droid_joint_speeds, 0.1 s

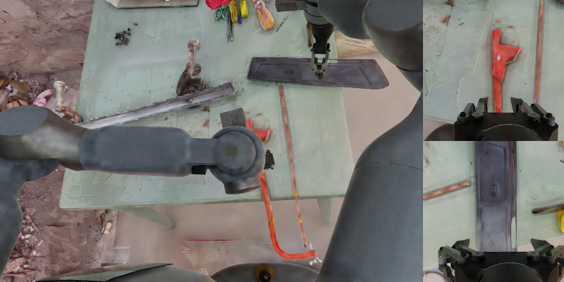R joints 26 67 -94 44 41 -25 -57, 626 -261 50, 1 0 -100, 97 -24 1, 103. L joints -8 -81 72 -98 -143 -16 -82, 361 -82 49, 24 3 -97, 15 -99 0, 40. Camera 93 -213 859, 38 27 -88, 0 -96 -29

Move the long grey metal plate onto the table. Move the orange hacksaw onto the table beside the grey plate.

[-0.06, 0.04, 0.00, -0.06, 0.00, 0.03, 0.00, 0.00, -0.19, -0.08, 0.23, 0.05, -0.21, -0.11, 0.19, 0.62]
